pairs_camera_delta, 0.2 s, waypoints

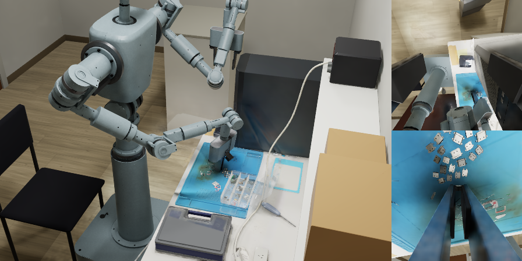R 104 167 2083, -10 78 62, -62 45 -65, 7. L 139 -321 2244, -3 83 56, 93 24 -29, 88. Camera 1315, 0 -83 -56

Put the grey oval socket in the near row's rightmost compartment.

R: position x=+0 y=-17 z=-11 rotation rx=-0.4 ry=-0.3 rz=-0.1 grip=-5 | L: position x=+0 y=+0 z=+0 grip=-1
